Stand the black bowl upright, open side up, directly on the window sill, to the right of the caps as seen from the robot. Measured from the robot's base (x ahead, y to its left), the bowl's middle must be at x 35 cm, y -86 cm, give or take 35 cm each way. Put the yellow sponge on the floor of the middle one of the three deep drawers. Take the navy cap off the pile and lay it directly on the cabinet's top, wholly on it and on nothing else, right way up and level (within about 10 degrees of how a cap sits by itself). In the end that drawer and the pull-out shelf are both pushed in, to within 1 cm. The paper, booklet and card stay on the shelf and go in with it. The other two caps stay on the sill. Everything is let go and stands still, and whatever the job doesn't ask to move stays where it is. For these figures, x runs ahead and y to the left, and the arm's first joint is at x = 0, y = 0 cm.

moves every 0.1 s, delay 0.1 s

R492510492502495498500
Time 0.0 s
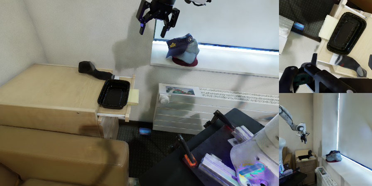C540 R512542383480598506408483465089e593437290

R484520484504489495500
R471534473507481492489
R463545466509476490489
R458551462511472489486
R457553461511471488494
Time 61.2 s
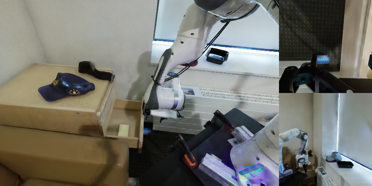C540 R532670384486599500401486507089e562503366

R505500498501497503500
R494497500502497502500
R490496501502497502500
R492497501502497502500
R496497502502497501500
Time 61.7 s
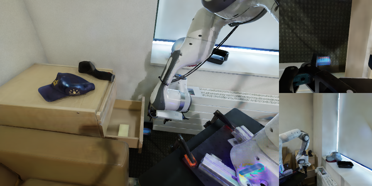C540 R536670383484599499402484506089e570505369

R498498501
hold
hold
hold
hold
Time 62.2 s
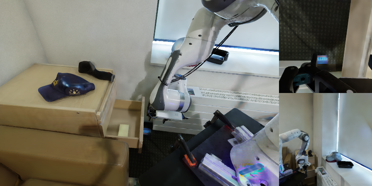C540 R535670383483599500402483503089e570505369

hold
hold
hold
hold
hold
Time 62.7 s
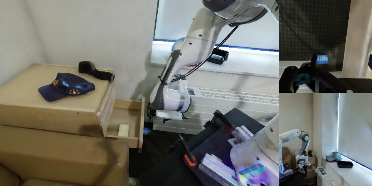C540 R535670383483599500402483504089e571506369

R500517500
R499533500500500501500
R498549502500500502500
R498561504501500503500
R491557507501500504500
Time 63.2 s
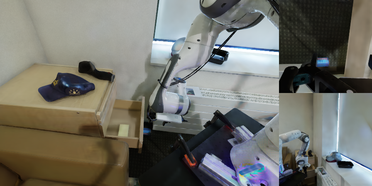C540 R536678381482598499402483504089e571513370

R484549508502500505500
R474532510502500506500
R466518510502500506500
R462509510502499505500
R462504510502499505500
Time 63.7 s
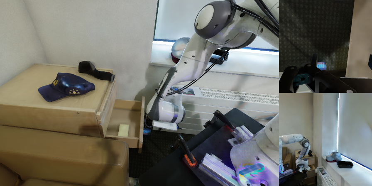C540 R530689381478597500403478505089e572526371

R453504509502499506500
R440504509501499507500
R428504509501499508500
R421504509501499508500
R418503508501499508500
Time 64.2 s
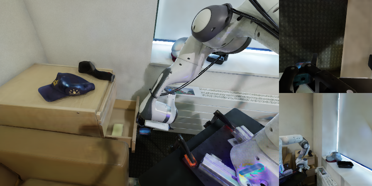C540 R513689383470595501405470504089e568530369

R417503507500500508500
R421503507500501508500
R425504506499501508500
R437504506499501506500
R447505506499501505500
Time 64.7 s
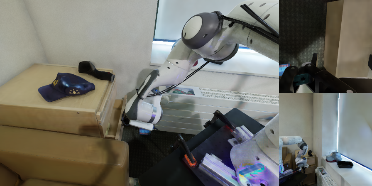C540 R491689384462592502408462502089e561535365

R455504505499502504500
R460504504499502504500
R461503504499502503500
R461503504499501503500
R461502504499501503500
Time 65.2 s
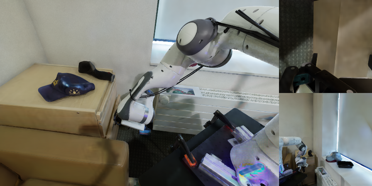C540 R479689385458591502410458502089e556539362

R461502504499501503500
R470502504499502502500
R479502503
R500499502
R518497500
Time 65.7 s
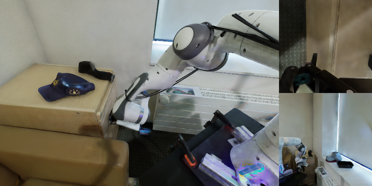C540 R472689385456590502410456503089e554542360

R534491499
R549487496499500499500
R555472493499498496500
R556457491498497493500
R552441490498496489500
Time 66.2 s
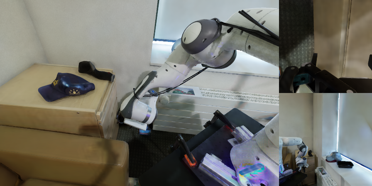C540 R485687387456590504410456506089e562538364

R552431489498496486500
R551431490498497484500
R549434489498498484500
R537453489498499487500
R525470490497500491500
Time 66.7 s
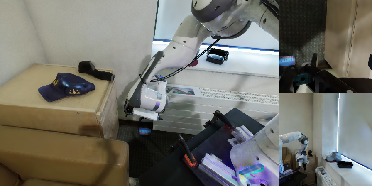C540 R499668387466594503406466503089e563514368

R516484492497501494500
R511493494497501495500
R509497495498501496500
R506498497498501497500
R503496498498501498500
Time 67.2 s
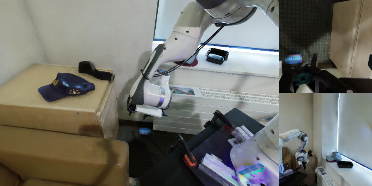C540 R504663385471596502404471503089e561505366

R500496499
R500496500
R500498500
hold
R500502500
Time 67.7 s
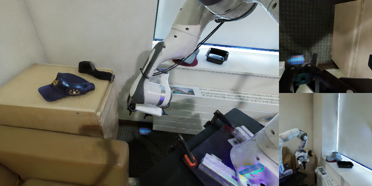C540 R504662384473596501404473504089e560502365

R500503500
R499502500
R499502500
R499502500
R499502500
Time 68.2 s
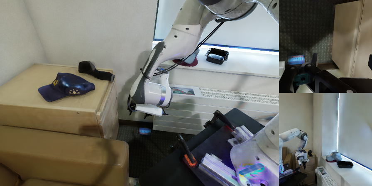C540 R505662384473596500404473504089e560502365

R499502500
R499502500
R499502500
R499502501
R499502501
R499501501
R499501502
R498500502
R498500502
R497500501
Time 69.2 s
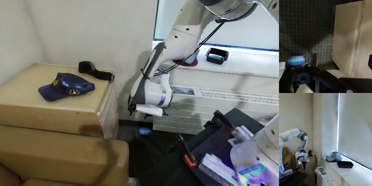C540 R505662384473596500404473504089e560503365

R497500501
R498500501
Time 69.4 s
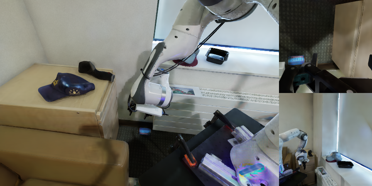C540 R505662384473596500404473504089e560503365

done
